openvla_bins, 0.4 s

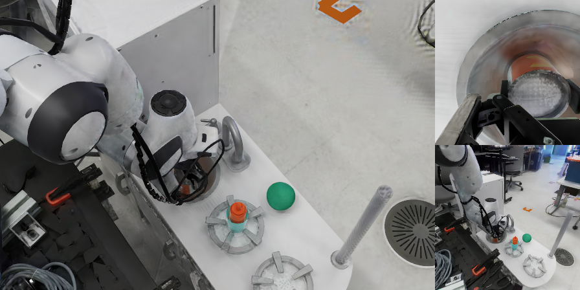R -76 79 1281, 4 47 88, -68 -63 37, 65. Camera 1124, 0 -51 -86

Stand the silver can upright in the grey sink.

128 124 120 128 129 129 222
